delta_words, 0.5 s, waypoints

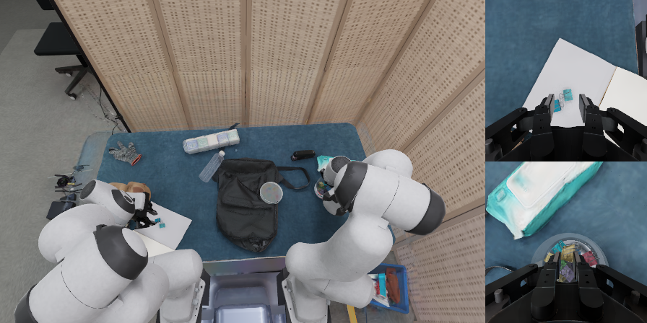R 412 1094 525, 19 95 24, 60 8 -80, 17. L -382 1046 341, 34 94 2, 5 0 -100, 34. Camera 1160, 0 86 51, 100 0 0

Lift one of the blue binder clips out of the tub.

R left 4 down 1 near 2 ccw 21 tipleft 1 close 10 L right 0
